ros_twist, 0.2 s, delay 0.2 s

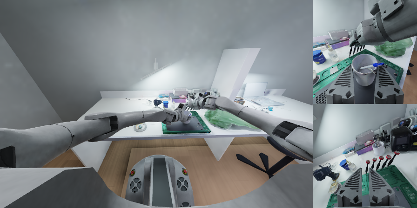R 512 -286 126, 82 11 -56, -11 -93 -35, 26. L 379 -245 97, 63 -59 -50, -68 -73 1, 93. Base. Camera -236 28 577, 87 -1 -50, -2 -100 0

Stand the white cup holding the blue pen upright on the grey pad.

right_twist: {linear: {x: 0.013, y: -0.012, z: 0.000}, angular: {x: 0.05, y: 0.00, z: -0.13}}
right_gripper: {position: 0.025}
left_twist: {linear: {x: 0.003, y: -0.004, z: -0.020}, angular: {x: 0.00, y: 0.01, z: 0.02}}
left_gripper: {position: 0.066}
cmd_vel: {linear: {x: 0.000, y: 0.000}, angular: {z: 0.00}}
